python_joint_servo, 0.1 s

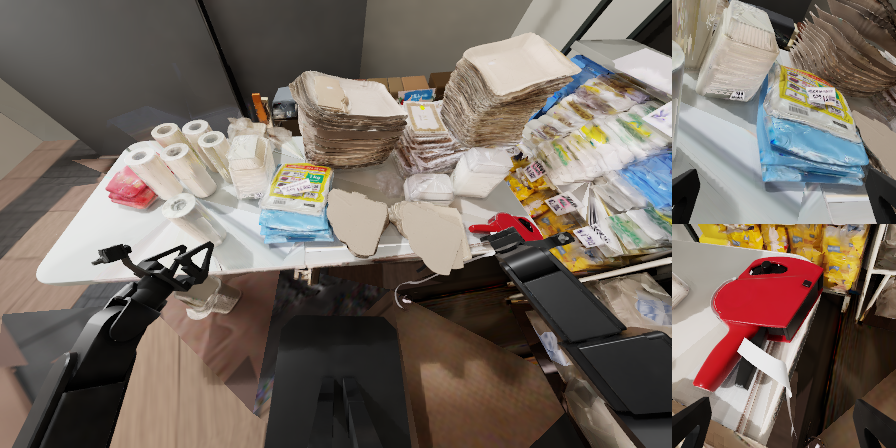R joints 4 40 12 -99 -90 -72 -14, 444 -508 137, 45 -66 -60, -88 -44 -17, 84. L joints -35 -21 26 112 55 -20 -22, 385 354 243, 94 -21 -27, -9 -91 40, 99. Torso joints 20. Base. Camera 218 24 652, 51 0 -86, 1 -100 1
right.servo_j([0.065, 0.703, 0.213, -1.726, -1.578, -1.249, -0.248])
right.gripper.move(0.084)
left.servo_j([-0.615, -0.367, 0.457, 1.961, 0.961, -0.342, -0.375])
left.gripper.move(0.099)
torso.move(0.020)
base.move(0.000, 0.000, 0.000)

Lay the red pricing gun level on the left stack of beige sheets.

right.servo_j([-0.019, 0.700, 0.247, -1.655, -1.562, -1.312, -0.253])
right.gripper.move(0.085)
left.gripper.move(0.100)
base.move(0.000, 0.000, 0.001)
